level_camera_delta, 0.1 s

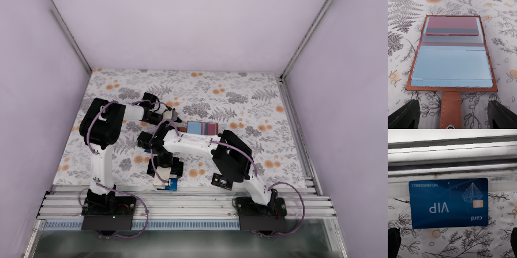R -84 799 224, -4 95 -31, -100 -2 6, 92. L -39 813 474, 89 45 -5, -5 -1 -100, 58. Camera 850, 4 87 49, 100 -4 0

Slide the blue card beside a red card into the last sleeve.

R508503494497499496501 L500500500500500500499
